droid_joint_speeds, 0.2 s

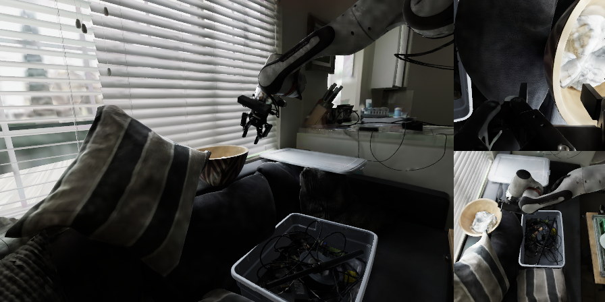R joints -3 28 -4 -92 10 142 74, 776 -68 243, 38 4 -92, 92 5 39, 60. Camera 211 690 392, 66 -72 -21, -74 -67 -3

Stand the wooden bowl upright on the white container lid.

[0.01, 0.11, 0.00, 0.11, 0.00, 0.00, 0.01, 0.31]
